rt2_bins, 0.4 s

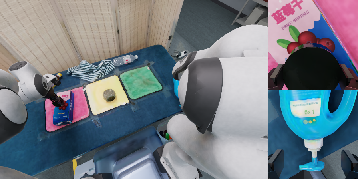R 290 -482 135, 4 -3 -100, -48 -88 1, 66. L 531 327 108, -1 0 -100, -68 -73 0, 60. Camera 6 -4 817, 52 -19 -83, -36 -93 0

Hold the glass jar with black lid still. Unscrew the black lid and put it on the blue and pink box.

0 124 129 94 130 126 135 58 125 129 108 128 128 128 194
